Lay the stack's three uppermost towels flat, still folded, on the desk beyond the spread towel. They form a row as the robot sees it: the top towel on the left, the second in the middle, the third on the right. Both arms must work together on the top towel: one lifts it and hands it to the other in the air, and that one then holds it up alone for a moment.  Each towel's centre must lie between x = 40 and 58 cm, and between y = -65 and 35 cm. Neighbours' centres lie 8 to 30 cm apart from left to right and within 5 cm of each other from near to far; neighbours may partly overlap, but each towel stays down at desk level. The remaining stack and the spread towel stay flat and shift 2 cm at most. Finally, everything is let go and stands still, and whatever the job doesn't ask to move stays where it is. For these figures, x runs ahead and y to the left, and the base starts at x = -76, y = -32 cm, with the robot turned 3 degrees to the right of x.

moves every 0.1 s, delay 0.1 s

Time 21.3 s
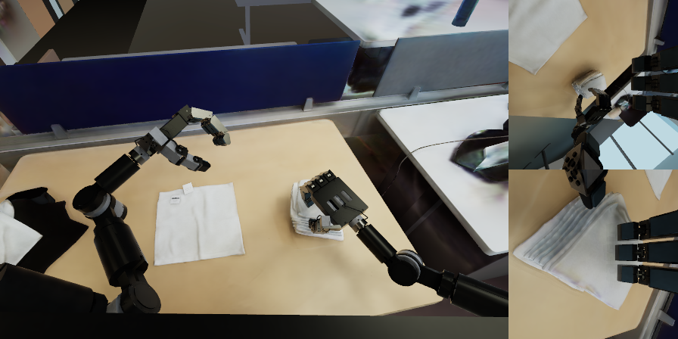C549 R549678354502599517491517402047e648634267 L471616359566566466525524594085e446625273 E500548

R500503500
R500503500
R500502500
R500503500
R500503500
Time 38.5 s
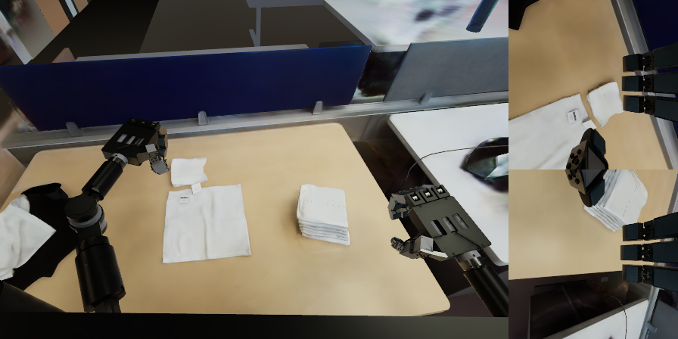C549 R601655328507599515458516411058e659605210 L422649387499600500453499588059e431636263 E500549

B501507523
B501507523
B501507523
B501508522
B501508522
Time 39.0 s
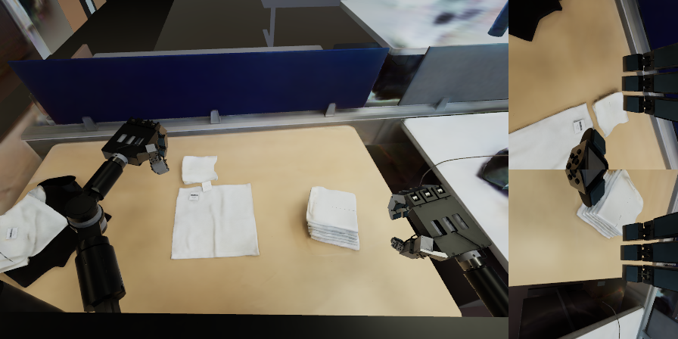C548 R600654331507599515459516410058e659605213 L421649389499600500452499588059e431636266 E500549

B502508522
B502508522
B502507522
B501507523
B501507523
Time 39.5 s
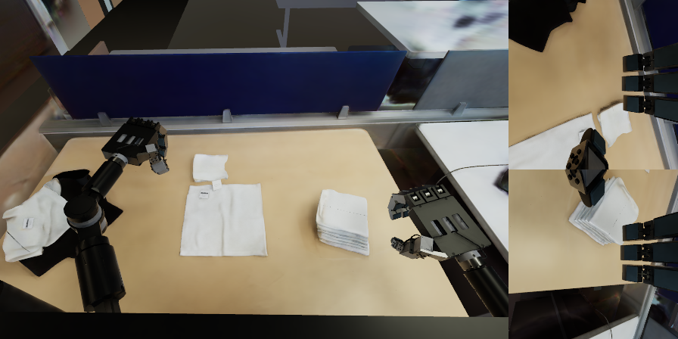C548 R597652332507599515459516410058e656602215 L417646389499600500452499588059e428633266 E500549

B501508523
B501508523
B501508522
B501508522
B501507522
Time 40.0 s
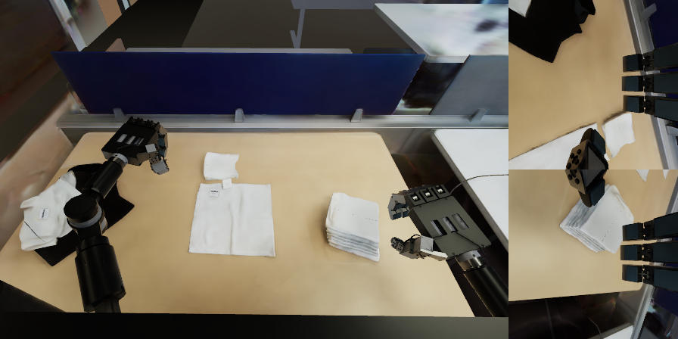C549 R600655329507599515459516410058e659605212 L420650385499600500452499587059e431637262 E500549

B501507522
B501507522
B501507523
B501508523
B500508523
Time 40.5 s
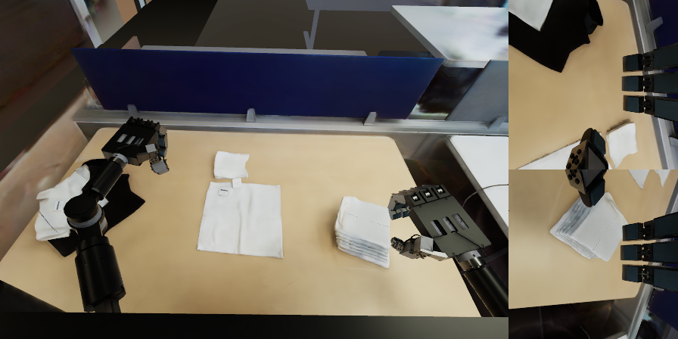C549 R605655329507599515459516410058e664605212 L425649386499600500452499588059e435636263 E500549

B500508523
B500508522
B500507522
B500507522
B500507522
